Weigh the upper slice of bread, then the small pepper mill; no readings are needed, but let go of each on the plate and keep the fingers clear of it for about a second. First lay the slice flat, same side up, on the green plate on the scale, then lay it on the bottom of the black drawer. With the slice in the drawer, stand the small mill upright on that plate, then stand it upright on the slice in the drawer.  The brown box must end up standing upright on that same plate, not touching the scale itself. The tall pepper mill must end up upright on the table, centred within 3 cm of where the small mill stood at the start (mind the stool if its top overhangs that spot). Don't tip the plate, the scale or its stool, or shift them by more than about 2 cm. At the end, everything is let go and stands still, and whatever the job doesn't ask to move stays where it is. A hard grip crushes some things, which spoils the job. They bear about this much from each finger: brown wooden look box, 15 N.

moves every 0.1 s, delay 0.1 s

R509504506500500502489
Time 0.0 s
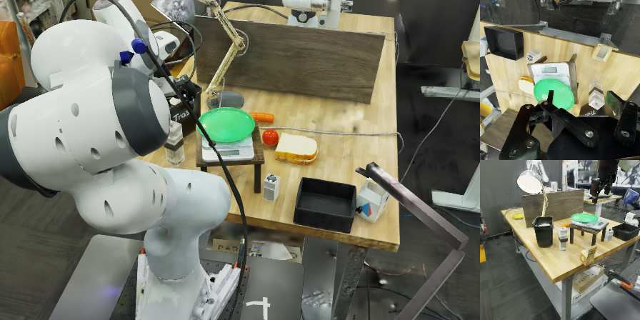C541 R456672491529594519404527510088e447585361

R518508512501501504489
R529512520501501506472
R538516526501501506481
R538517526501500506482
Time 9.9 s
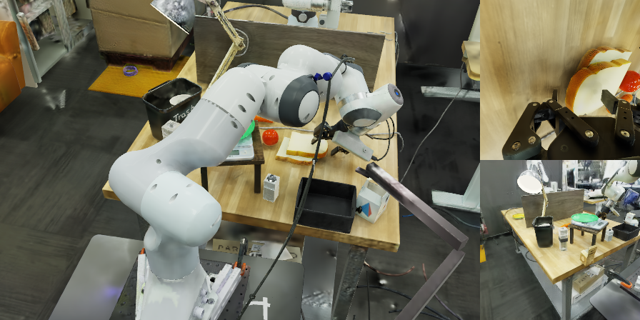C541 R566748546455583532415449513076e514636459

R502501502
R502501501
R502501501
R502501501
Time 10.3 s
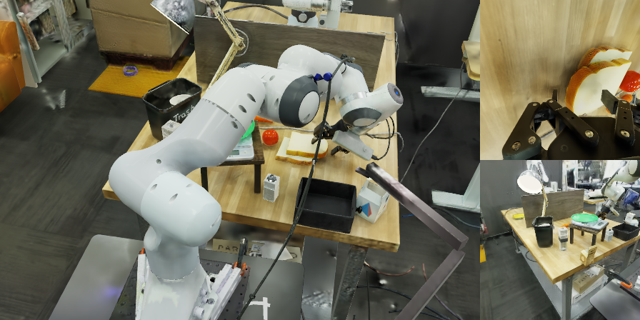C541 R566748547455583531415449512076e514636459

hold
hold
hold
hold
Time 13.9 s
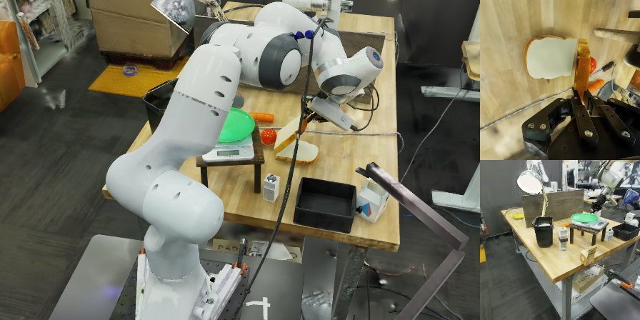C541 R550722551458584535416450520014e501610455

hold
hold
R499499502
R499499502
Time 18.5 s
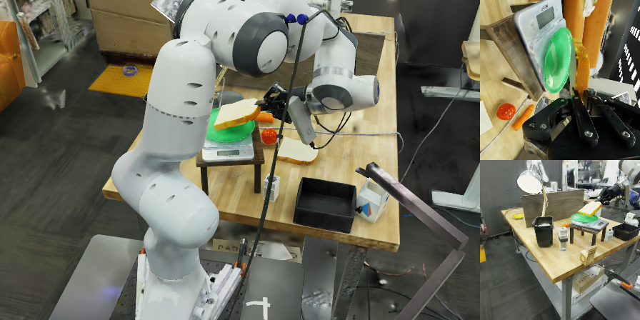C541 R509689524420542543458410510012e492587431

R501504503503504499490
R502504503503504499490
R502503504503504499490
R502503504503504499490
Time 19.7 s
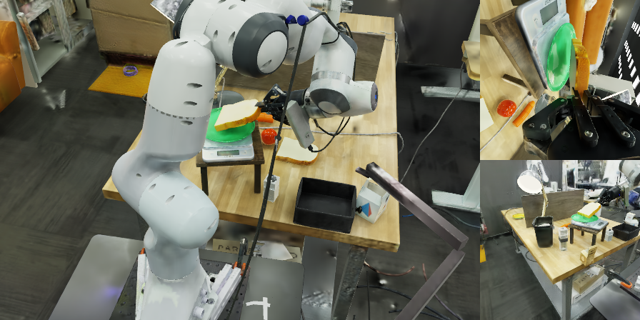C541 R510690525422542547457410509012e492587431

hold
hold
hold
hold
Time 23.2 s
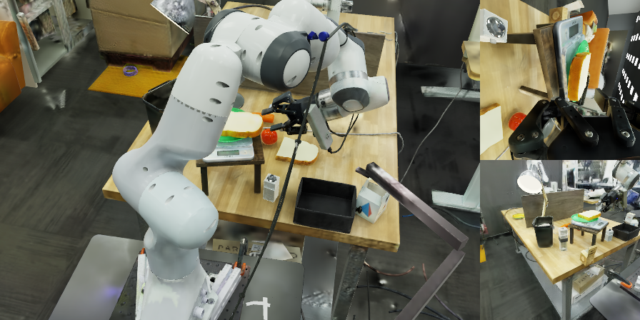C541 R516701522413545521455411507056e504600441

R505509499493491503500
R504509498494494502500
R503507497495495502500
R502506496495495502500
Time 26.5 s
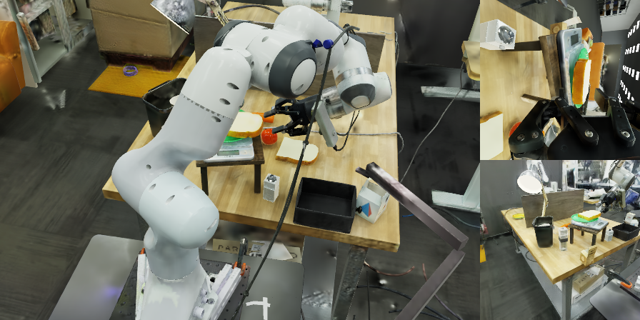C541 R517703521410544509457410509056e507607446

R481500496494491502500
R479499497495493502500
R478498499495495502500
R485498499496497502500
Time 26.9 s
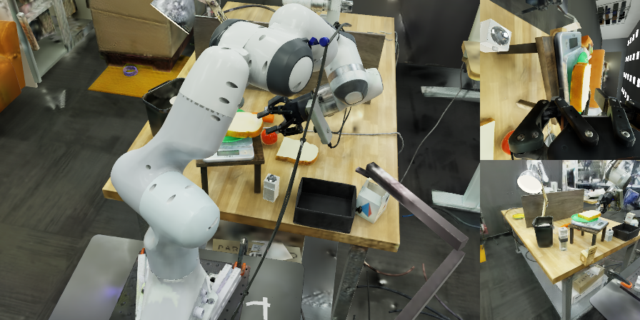C541 R512703521410544502456410508056e506607448

R491497497497499502500
R497497496497499501500
R499496496
R500496496
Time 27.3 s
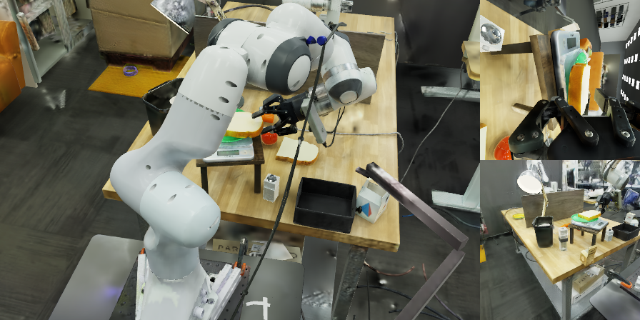C541 R509704522410543500457410508056e505607448

R500496496
R504500496498500501468
R509504496499500501468
R507496497499500501468
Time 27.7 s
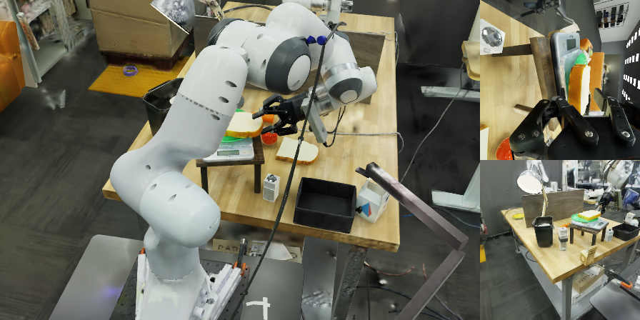C541 R509704521410544499456411510048e505607448

R505487499499500502478
R500479501500500502485
R497473503500499501495
R494471505500499501479
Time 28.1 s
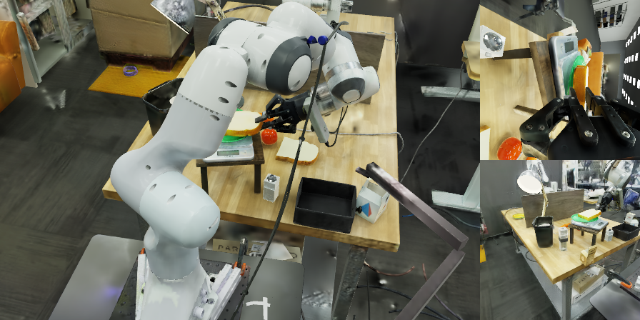C541 R510702520410543499457410511021e505606448

R492471505500500501481
R494480503500500501483
R496489501500500501487
R497495500500500502487
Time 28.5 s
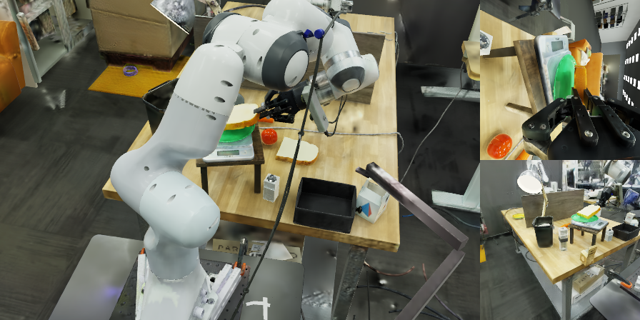C541 R509694521410544498456411510013e503603446

R498498500500500502487
R498499500
R498499500
hold
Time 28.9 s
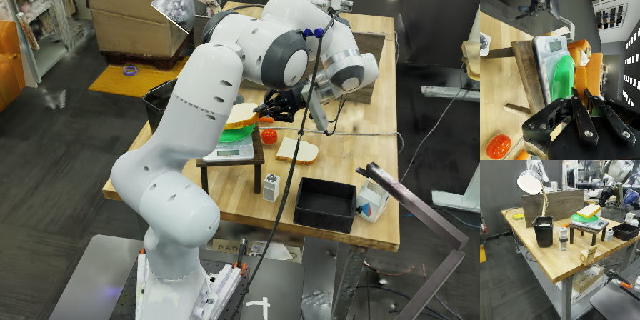C541 R508693521410544498456411510013e503602446

hold
R500499502
R500499502
R501500503
R501500502
R501500502
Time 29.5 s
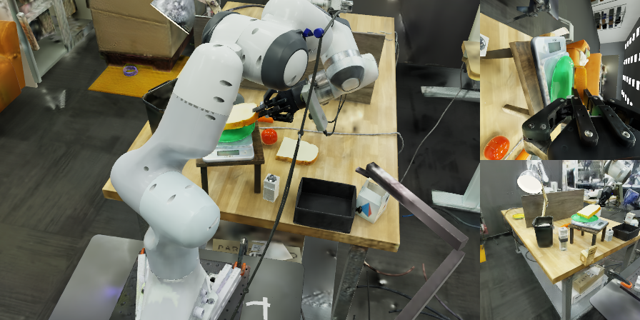C541 R508693521410543498457410510013e503602446

hold
hold
hold
hold
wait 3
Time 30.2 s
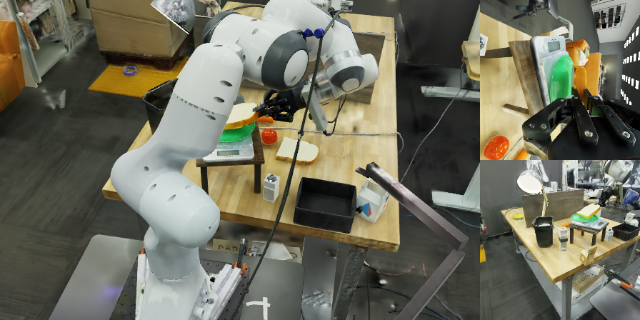C541 R508693521410543499457410510012e503602445

hold
hold
hold
hold
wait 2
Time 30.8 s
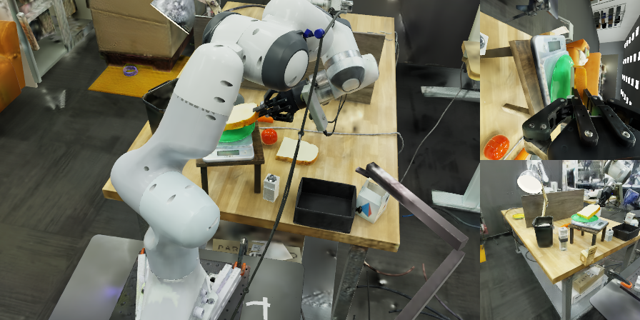C541 R508693521410543499457410510012e503603446

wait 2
R500493500
R500485500
R502478498
R504473496500498499490
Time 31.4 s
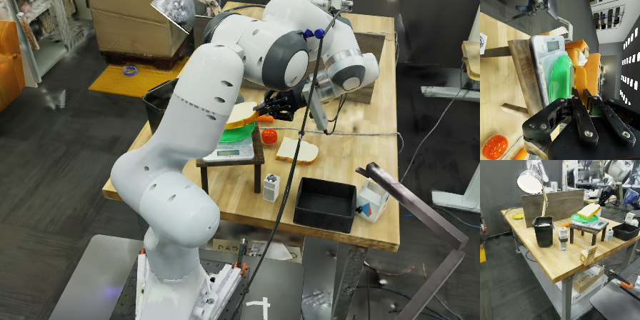C541 R508692521409542498458410509012e503603446

R505476493502492498490
R506481491503486497490
R508490488505479496490
R510497487506475496490
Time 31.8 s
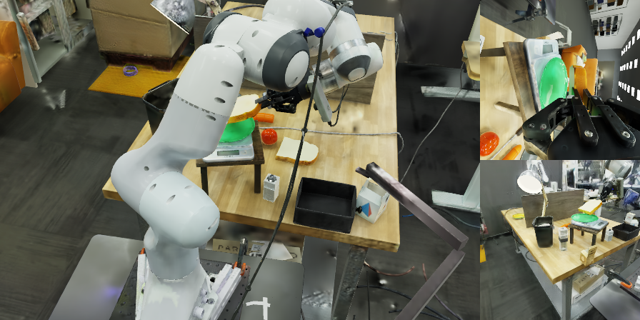C541 R509684520410542492458409504012e504603446

R513503488507473497490
R516507488507472497490
R517509489507471497490
R518508490507471497490
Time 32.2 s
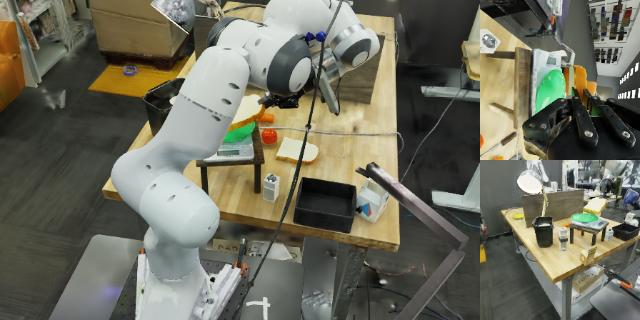C541 R512683515415545473457411487012e505608449

R517507491507471496490
R517506492507471496490
R517506492508471496490
R517505492508471497490
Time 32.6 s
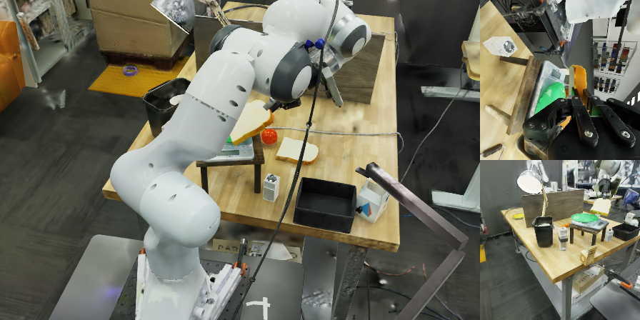C541 R516684512426549454461413470012e506614454

R517505491508471497490
R516504491507471497490
R515504491507471497490
R515503491507471497490
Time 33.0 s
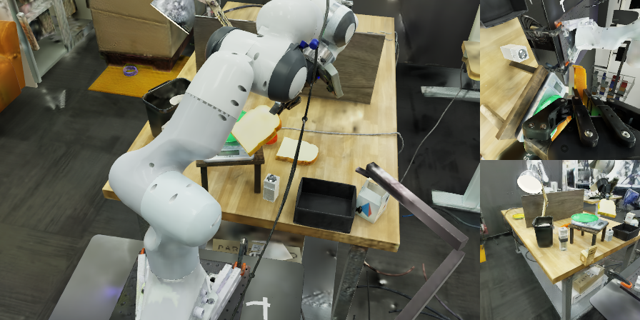C541 R521686508441554440470417454012e504616457

R514503491508471497490
R515503491508471497490
R514502491509472496490
R512501490508474496490
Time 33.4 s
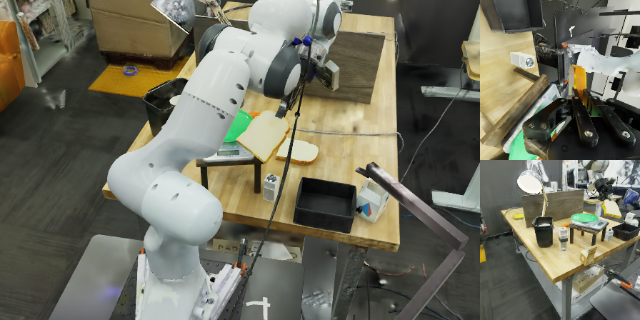C541 R524687507457558431482419444012e501616459

R509500489508477496490
R508500488507478496490
R509500487507479497490
R509500486507479497490
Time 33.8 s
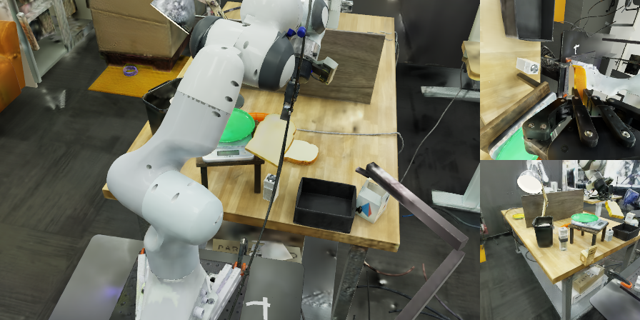C541 R528688505474563427494424436012e497610457

R507500488506483497490
R504499490504487497490
R502499491503491497490
R502499493503493497490
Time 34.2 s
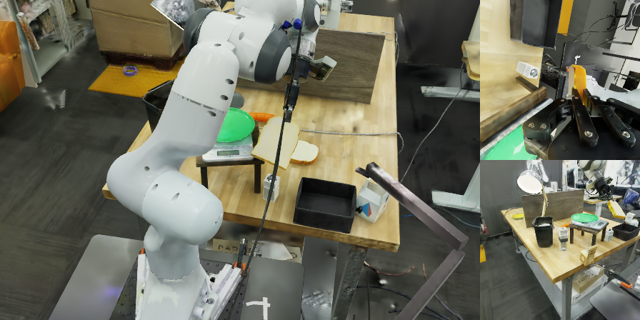C541 R529688504483566427502426433012e495605455

R502500495503494498490
R503500496503495498490
R501499496502496498490
R499500495501497499490
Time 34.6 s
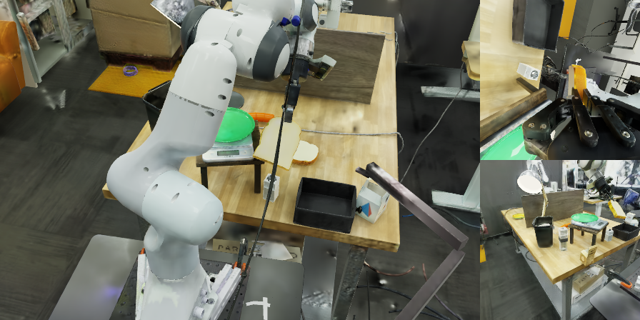C541 R530688503486567428503427432012e494603453

R498501495
R499503497
R500503499
R501503500
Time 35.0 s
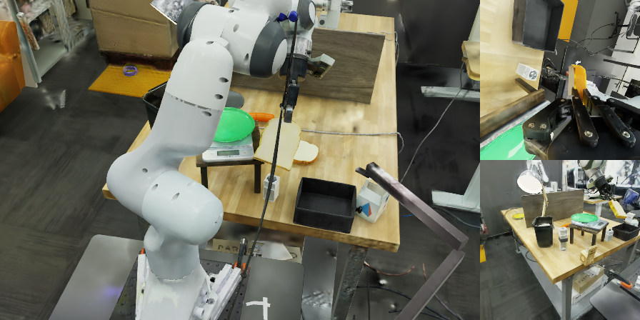C541 R529687502488568428504428431012e492600452

R501502502
R501501502
R501501503
R500500503
R500500503
R500500503
R501500503
R501500503
R501501502
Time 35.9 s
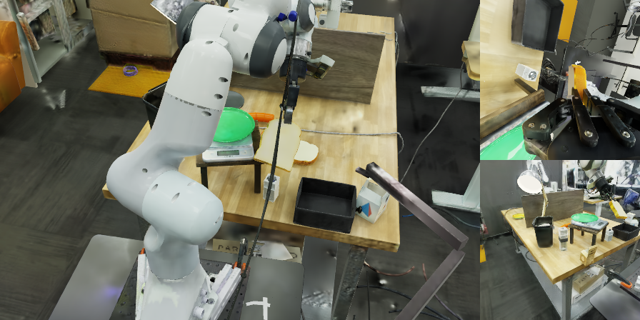C541 R530688502489568428504427431012e492600452

R500501502
hold
hold
hold
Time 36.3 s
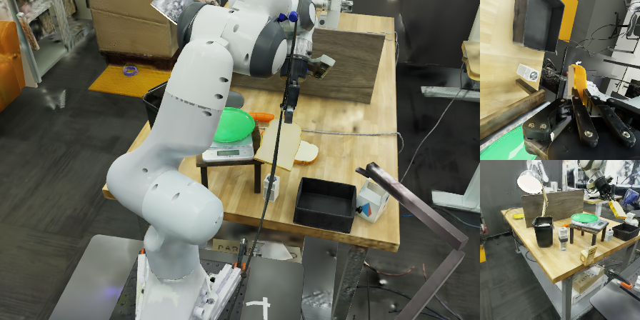C541 R530688502488568428504428431012e492601452

hold
R503500496501492499490
R507500493503485499490
R510502490505478498490
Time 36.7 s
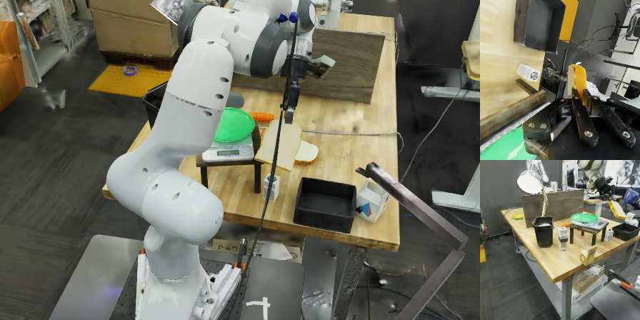C541 R531688503490568428506428431012e492601452

R510502486507474497490
R509500482508472497490
R508498478508471497490
R507497476508471497490
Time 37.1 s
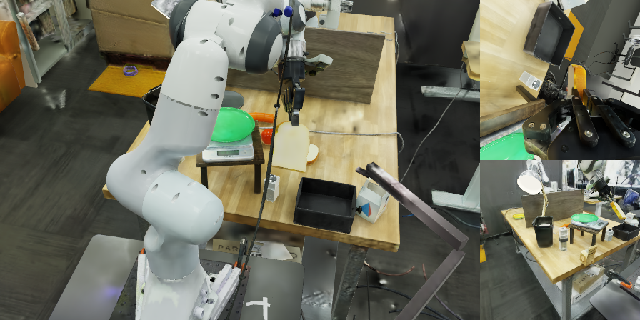C541 R535691503508572431522432430012e489596449

R507498474508472497490
R508499474508472497490
R508500473509472497490
R509501472509471498490
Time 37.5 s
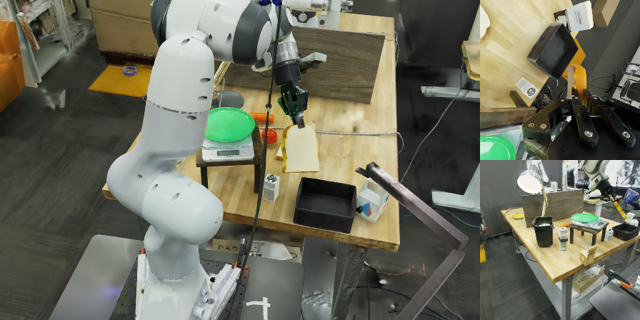C541 R539691501527577442539436434012e483587440

R510502471508471498490
R512502468508471497490
R514504466508472497490
R515505465508472497490
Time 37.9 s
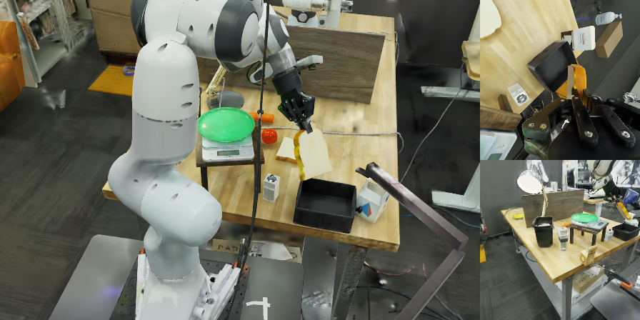C541 R544693497542580457556440443012e476581429

R515505464508472498490
R514505465508472498490
R513505466508472498490
R512506467508472498490
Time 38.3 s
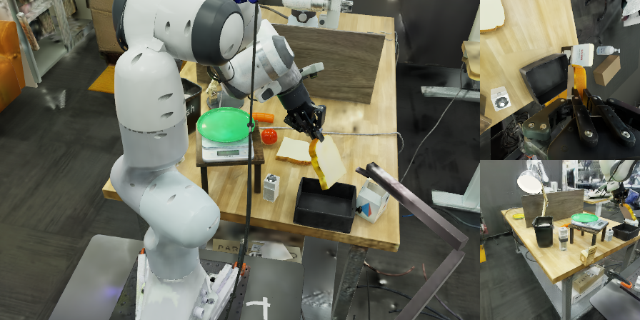C541 R551695492552581474567442454012e471577420

R509506469508474499490
R502504474506480499490
R499503478505483500490
R497503483505484500490
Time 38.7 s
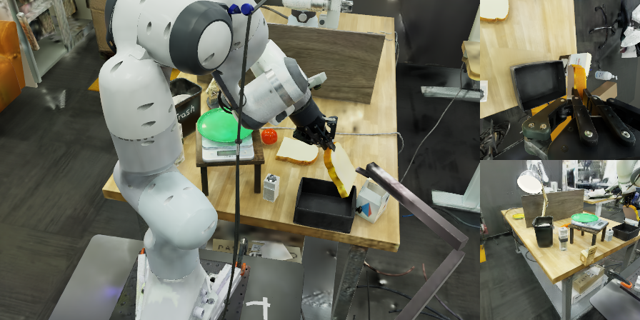C541 R558697485558581494576443468012e468575412

R497503486505486500490
R495505487504490500490
R493507489503494500490
R490508493502497501490
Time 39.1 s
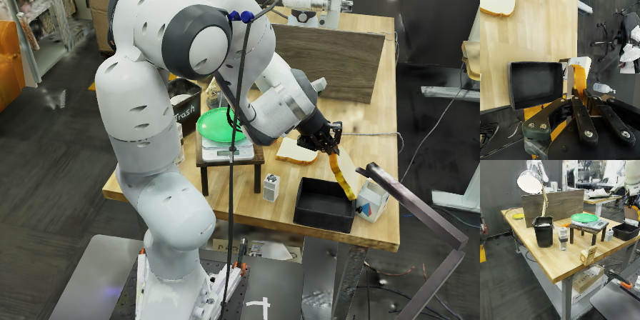C541 R561699482559581504579443479012e469575410

R489510495503499501490
R490511495503499502490
R490511496503500502490
R491509495503500502490
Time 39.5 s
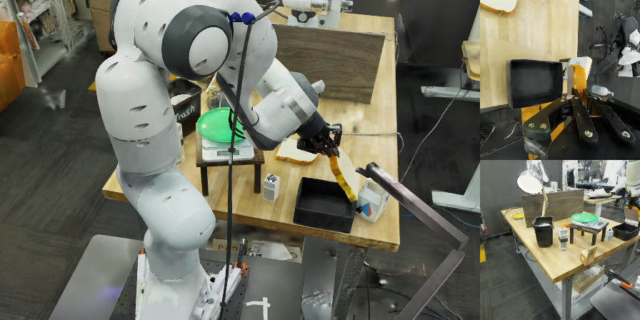C541 R561700481560580506579442481012e469575410

R491507496503500502490
R491506496503500502490
R492505496503501502490
R492505496503501502490
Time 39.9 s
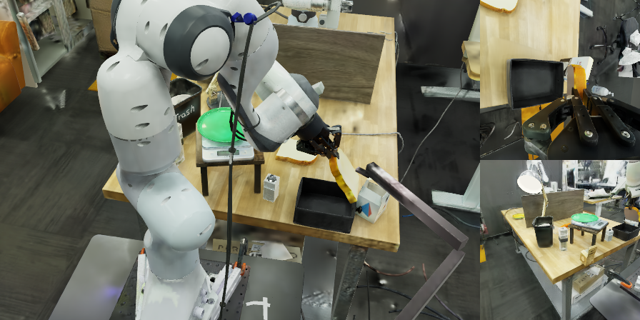C541 R560701481560580506579442481012e470575410

R492504496502501502490
R494503497
R496500499
R498498500
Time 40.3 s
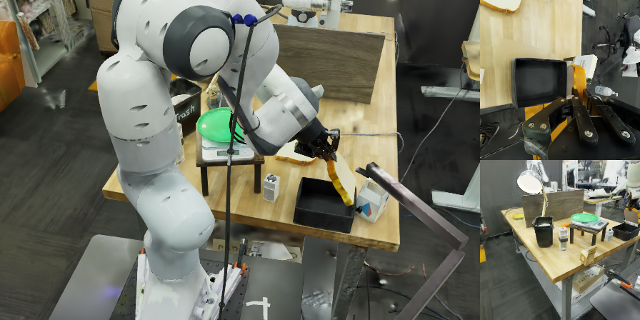C541 R559702480558581507580444479012e470575410

R499497500
R499497500
R500497499
R500497499
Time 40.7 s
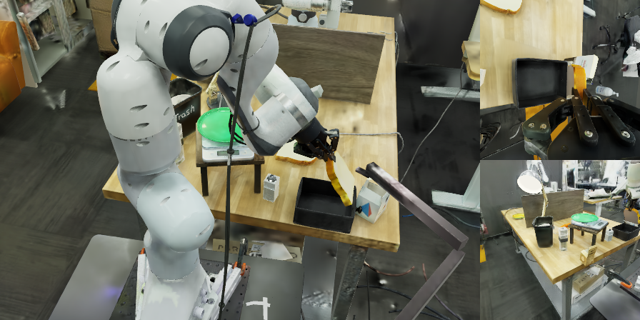C541 R558702480558581507581445479012e470575410

R500498499
hold
hold
hold
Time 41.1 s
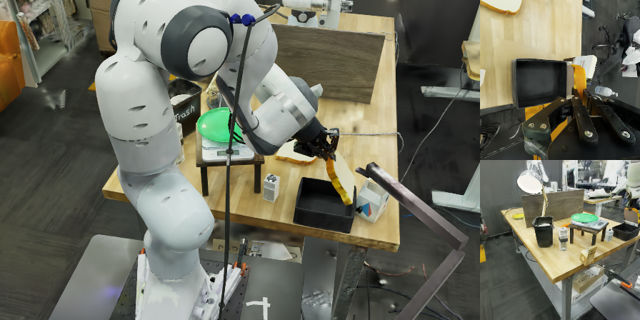C541 R558702480558581508580444479012e469575410

hold
R497504502500500497490
R494508505500500495490
R495510504500500495490
R498512502499501496490
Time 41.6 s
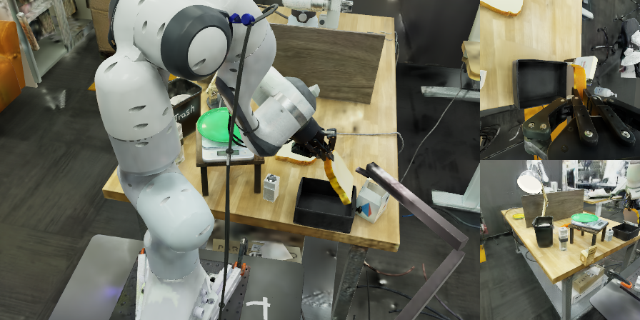C541 R557702481560580509579443479012e469575410

R502514501
R505516502
R505520502
R506523504
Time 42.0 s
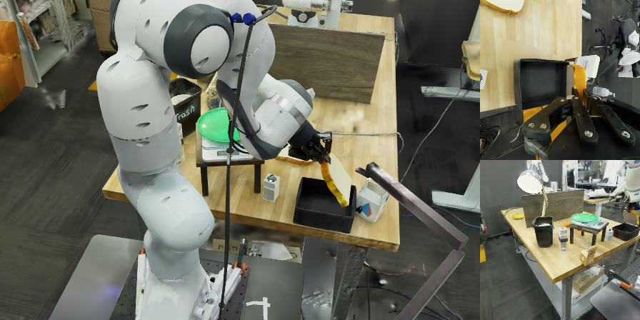C541 R555705480562578508578441478012e470575411

R507528505
R508531506
R509535508
R510538509
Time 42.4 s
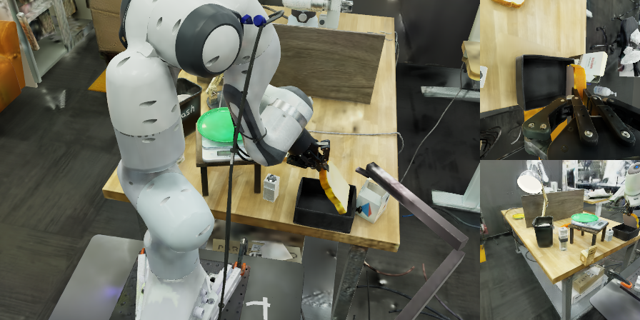C541 R555711479562578508578441478012e474576414

R510538509
R510538509
R510533509
R510528509
